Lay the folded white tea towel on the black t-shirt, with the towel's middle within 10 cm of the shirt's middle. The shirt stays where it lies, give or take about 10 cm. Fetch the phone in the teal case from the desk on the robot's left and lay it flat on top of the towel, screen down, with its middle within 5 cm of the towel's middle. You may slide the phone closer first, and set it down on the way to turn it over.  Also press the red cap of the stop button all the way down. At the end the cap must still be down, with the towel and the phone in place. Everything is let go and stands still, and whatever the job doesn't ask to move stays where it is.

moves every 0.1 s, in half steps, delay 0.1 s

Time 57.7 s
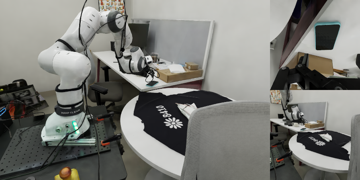C524 R530622586536577553418499557088e461508481

R527568539513500489500
R528556547513500489500
R527552545511500490500
R523538539509502490500
R524532536506502493500
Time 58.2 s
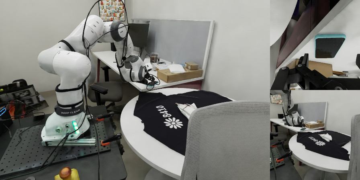C524 R532633588538572558417499555088e463519486

R522526537504502494500
R523524534504502494500
R523524532503504497500
R521526528
R520528527
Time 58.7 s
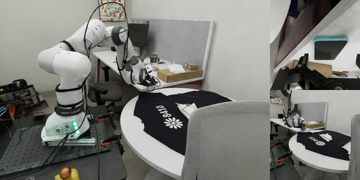C524 R533636592539571559416500555088e463525488

R520528527
R519526523
R518520519
R516516515
R516514513
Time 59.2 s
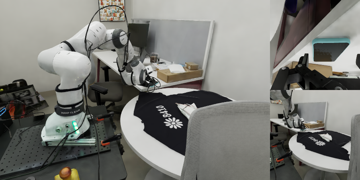C524 R534638594539570560416500555088e463529489

R515514512
R515514512
R512512510
R508508510
R505504507
